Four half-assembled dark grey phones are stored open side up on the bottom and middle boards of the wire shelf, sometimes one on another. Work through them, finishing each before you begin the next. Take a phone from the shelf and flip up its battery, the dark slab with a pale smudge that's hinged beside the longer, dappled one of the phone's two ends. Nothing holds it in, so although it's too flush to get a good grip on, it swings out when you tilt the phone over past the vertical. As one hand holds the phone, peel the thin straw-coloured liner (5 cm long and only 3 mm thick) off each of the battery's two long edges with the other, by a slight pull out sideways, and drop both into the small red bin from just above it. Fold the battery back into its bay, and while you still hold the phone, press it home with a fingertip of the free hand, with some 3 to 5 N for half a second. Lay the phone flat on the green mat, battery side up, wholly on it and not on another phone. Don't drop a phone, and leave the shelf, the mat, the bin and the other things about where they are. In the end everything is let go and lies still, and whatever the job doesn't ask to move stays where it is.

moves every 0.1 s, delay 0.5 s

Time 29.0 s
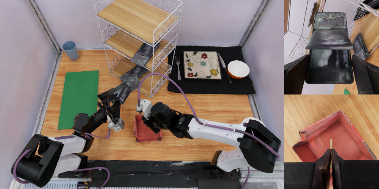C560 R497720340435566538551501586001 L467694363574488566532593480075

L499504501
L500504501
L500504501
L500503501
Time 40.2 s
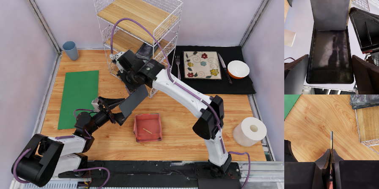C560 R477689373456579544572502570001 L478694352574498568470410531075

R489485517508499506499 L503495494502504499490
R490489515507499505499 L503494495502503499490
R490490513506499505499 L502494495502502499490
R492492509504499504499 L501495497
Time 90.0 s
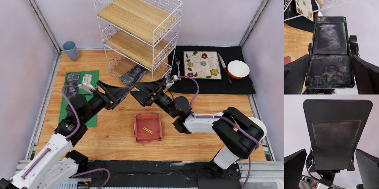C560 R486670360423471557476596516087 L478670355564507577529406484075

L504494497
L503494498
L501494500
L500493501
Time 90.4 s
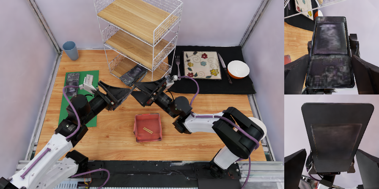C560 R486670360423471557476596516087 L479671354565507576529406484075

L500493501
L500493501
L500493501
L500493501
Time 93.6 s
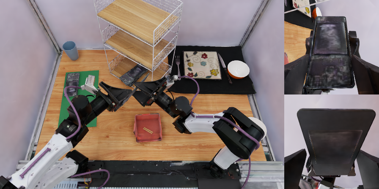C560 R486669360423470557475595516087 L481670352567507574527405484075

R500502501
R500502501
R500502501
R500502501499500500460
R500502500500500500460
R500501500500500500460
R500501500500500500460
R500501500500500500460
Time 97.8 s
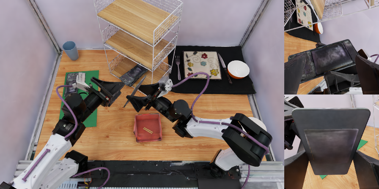C560 R485673358421471554549524584075 L473667358558503582528405484087

R504487504560527463490
R505485503555525467490
R505484501546520474490
R506482499539517479490
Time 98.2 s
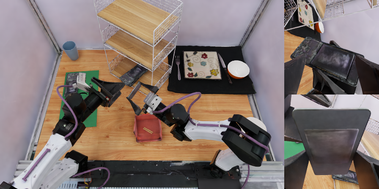C560 R485672358420470553560454565075 L473668358558505581528405485087

R505483498529512487490 L503501497
R504485497521509492490 L506501495500502500500
R503488497513506496490 L509501492500504500500
R503490497508504499490 L512502491500505500500
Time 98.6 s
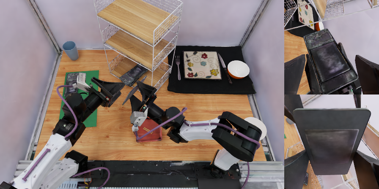C560 R484674359420472552542411516075 L473668358558505581528405485087

R503491498505503501490 L511502491500505500500
R502491498503502502490 L509501493500504500500
R502492498503501503490 L505501495
R502493498502501503490 L504501497
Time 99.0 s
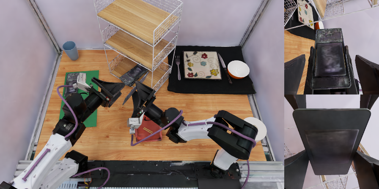C560 R485672360420470552527405488075 L473668358559505581528405485087

R502494499 L504501497
R501497499 L503501497
L503501498
L502501498
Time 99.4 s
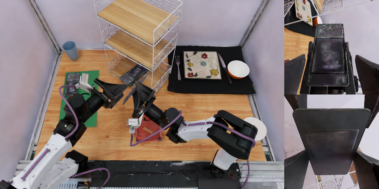C560 R485671360420470552525405483075 L476668356561505579528405484087

L501501499
hold
hold
hold
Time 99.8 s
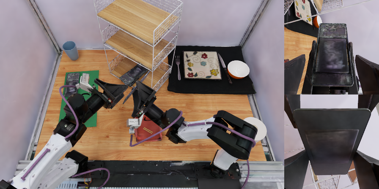C560 R486669359422466553527406481075 L476668356562505578528405484087

hold
hold
hold
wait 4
L504500497500501500500
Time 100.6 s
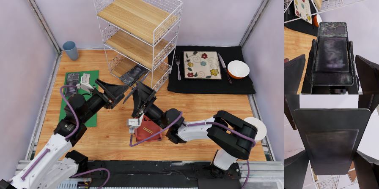C560 R486669359422466553528406481075 L477669355563505578528405484087

L507500494500503500500
L510500492500504500500
L509500492500504500500
L507500494500503500500
L505499496
L502500498
hold
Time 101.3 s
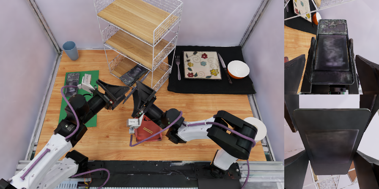C560 R486669359422466553528406481075 L478669354564505576527405483087

hold
hold
hold
hold
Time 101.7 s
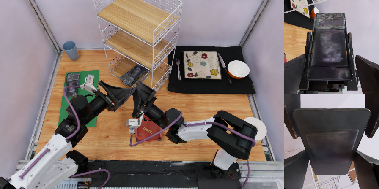C560 R486669359422467553527406481075 L481669352567505574526405482087

L500500501500500500460
L500500501500500500460
L500499500500500500460
L500497499501500500460
L500497500501501500460
L500498500500500500460
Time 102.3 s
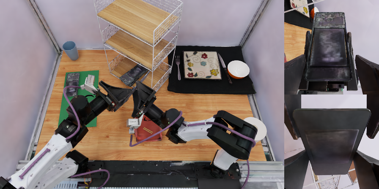C560 R486669359422467553527406481075 L481669352567505574527405482082

hold
L500497499
L500498500
hold
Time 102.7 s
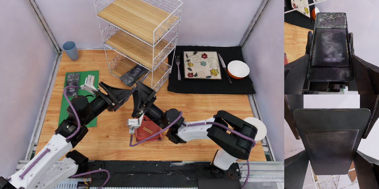C560 R486669359422466553527406481075 L481669352567506574527405483075

hold
L500498500
L500498500
L500498500
L500498500
L500498500
L500498500
L500498500
L500498500
R499501500500500500514 L500498500
R499501501500500500513 L500498500
R499501501500500499512 L500498500
R499501500 L500494500
L500494500
L500494500
L500494500
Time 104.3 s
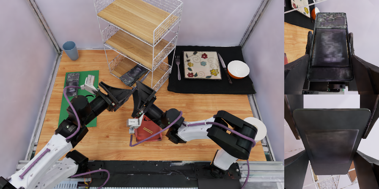C560 R486669359422466553527406481080 L481670352567506574528405483075

R503499498 L497492502
R506501496 L493490505
R512503492 L486487511503501499490
R517506487 L479485516503501500490
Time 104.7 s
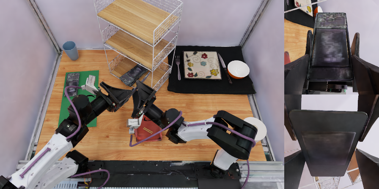C560 R485670359422468553526405481087 L481671352567508574529405485075

R524508483495500503500 L482501516514503513490
R528507480490500506500 L489516512525505525490
R527506484481501510500 L496533508538508538490
R524509491472503513500 L497541509547509546490
R519516499466504512500 L493547511553508551490
R517527502463504510500 L489548513556506553490
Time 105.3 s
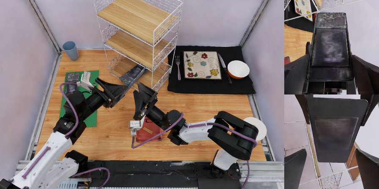C560 R488673358421470553524405482087 L475668357564507576529406484075

R516534504462504507500 L486540514559506553490
R515536503462504506500 L485532514561506553490
R514535502463504506500 L485525514562506553490
R512533501464504506500 L486521514562505553490
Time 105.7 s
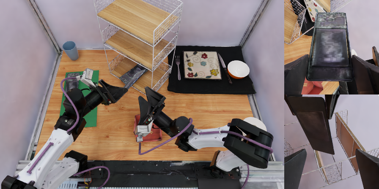C560 R494670351423469555534406494087 L474675360567507574555429456075

R511529501465504507500 L488517513563505553490
R510525500466504508500 L489515512563505553490
R511522499466504509500 L492509507563505552490
R511522499465504509500 L494504503564505552490
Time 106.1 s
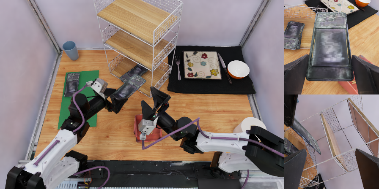C560 R498673351426480564542412521087 L471689363569508572572491431075

R508521504463505511500 L497498496565506551490
R504521507461505512500 L500494491565506551490
R494518515459506514500 L502492486560506547490
R484517519458505516500 L503490483556505542490
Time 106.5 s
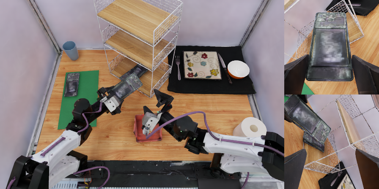C560 R501679350428496569547424544087 L467696367570508571553560441075

R474516524459505516500 L503490483546504533490
R470516526461505517500 L503492483537503526490
R473515523468504514500 L502493485524503516490
R476514519476504512500 L501494488516502509490
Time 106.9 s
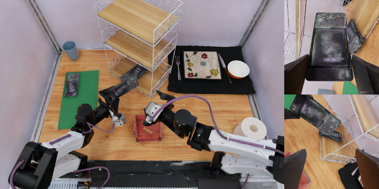C560 R502681351430510571556446563087 L465700369571508570508598481075

R484514513483503508500 L499498490508502504490
R488512511489502505500 L499502490504501502490
R494508509493502504500 L499505491
R497504509496502503500 L498505491
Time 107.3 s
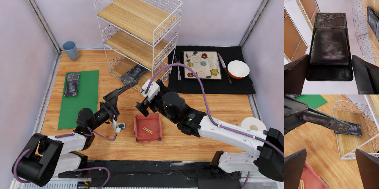C560 R494683360432525569565478573087 L467698366572505569475595520075

R499500507497502503500 L498504493
R500498507498502503500 L499500495
R500497507499502503500 L500496497
R501496507499502503500 L501496498
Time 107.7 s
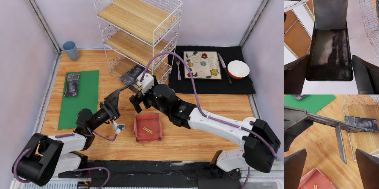C560 R488687363431531565567493574087 L467696366573502569470591529075

R501496507499502503500 L501498499
R500496507499502502500
R499496504 L499503501
R499498502 L499504501
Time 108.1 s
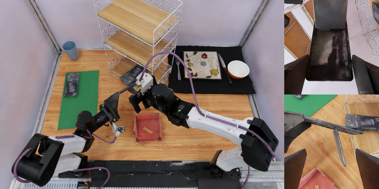C560 R488688363431533565567494574087 L467698364573504569469591528075

L499503501
L499503501
L500503501
L500503501
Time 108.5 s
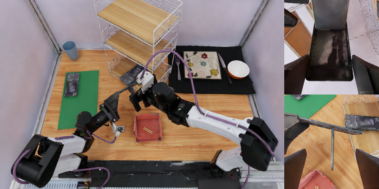C560 R488688365431532565568496574087 L467696363573501568470590531075

L500503501
L500502501
hold
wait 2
R501501500500500500460
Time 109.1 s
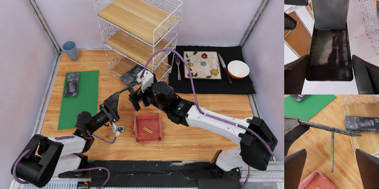C560 R487687365431532565568497573087 L467696363573502568470590530075

R501501500500500500460
R501501500500500500460
R500501499500500500460
R500501499500500500463
R500501499500500500479
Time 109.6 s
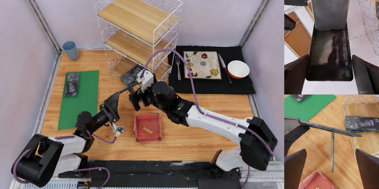C560 R487687365431532565568497573081 L467697363573502568470590530075

hold
R500502499
R500502499
R501502499
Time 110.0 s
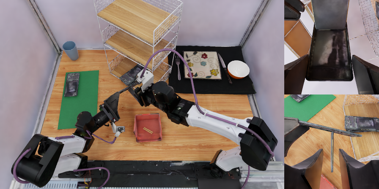C560 R487687365431532565568497573018 L467697363573502568470590530075

R500506501502499497500
R500509502505498494500
R500508503505498494500
R499509503505498494500
R498510503503498495500
R497511503503499496500
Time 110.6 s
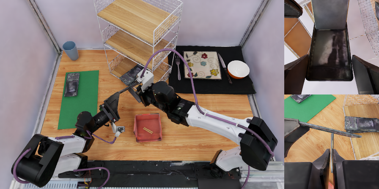C560 R487687365431531565568497573004 L467697363573502568469590530075

R497511503502499496500
R497511503502499497500
R498509503502499497500
R499506502502499497500
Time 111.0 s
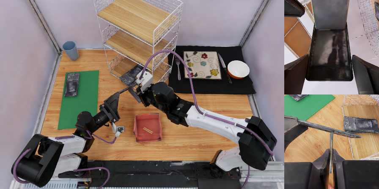C560 R487688366431531565567493574004 L467697363573503568469590530075

R499505501502499497500
R500504501502499498500
R500504501
R500504500
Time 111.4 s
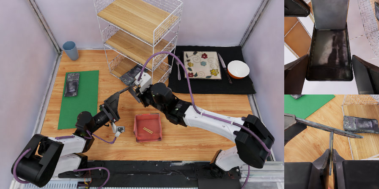C560 R487690366431532565566491574004 L467697363573503568469590530075

R500504500
R499502500
hold
hold
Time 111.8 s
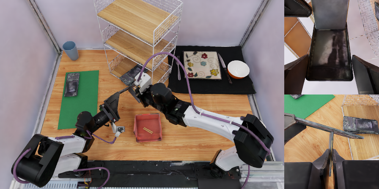C560 R486691367431531565566490574004 L467697363573503568469590530075

R500500500500500500496
hold
hold
hold
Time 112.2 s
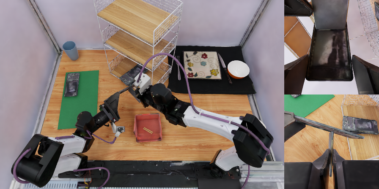C560 R486692367431531565566489575004 L467697363573503568469591529075

hold
hold
hold
hold
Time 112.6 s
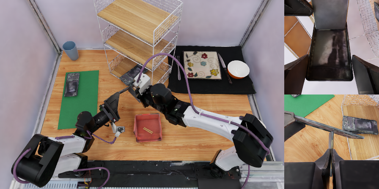C560 R486692367431531565565488575002 L467697363573503568469591529075

hold
R501495498
R503490496
R505484494
R508477492
R509474491
R509470492 L498499501
R506470494 L496500502
R504472495 L496502503
R503474497 L496503503
R502475497502501503499 L496504503
R502475497502501503499 L496504503
R501475498502501503499 L497504502
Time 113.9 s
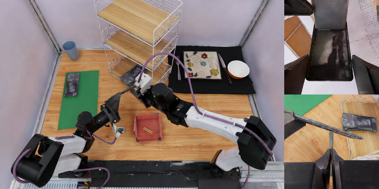C560 R489691365432534565565488575001 L469696362575502566471590531075

R501477498502501503499 L500503499
R501480499502501503499 L503503498
R501488498 L503503498
R500498499 L503501498
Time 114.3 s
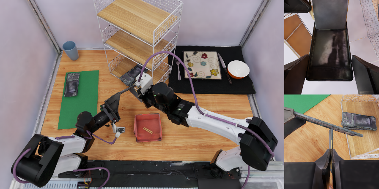C560 R489690365432535565565488575001 L468696363574501567470590531075

R500503500 L503501498
R499504500 L502500498
R499504501 L502500498
R499503501 L502500498
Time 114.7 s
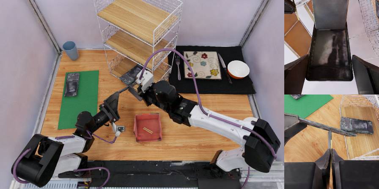C560 R489684365431531566566488574001 L467697364572502569469590530075

R499503501 L501500499
R499503501
R499502501
R499502501
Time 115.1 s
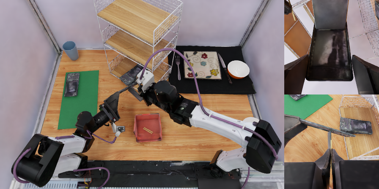C560 R490683364432531566566488574001 L467697364572502569469590529075

R499502501
R499502501
hold
hold
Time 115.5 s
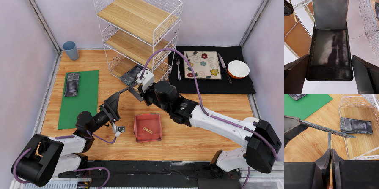C560 R490683364432531566566488574001 L467697363573502568469590530075

R505502495499499499499
R510504490497498498499
R520512478494496495499
R529519467490494493499
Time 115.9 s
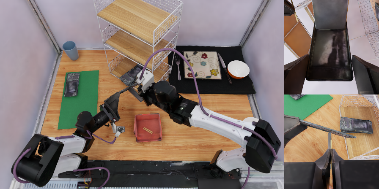C560 R490684364432532566566488574001 L467697363573502568470590530075

R533535457486492490499
R530550453483491487499
R518569455481490485499
R507581457480490484499
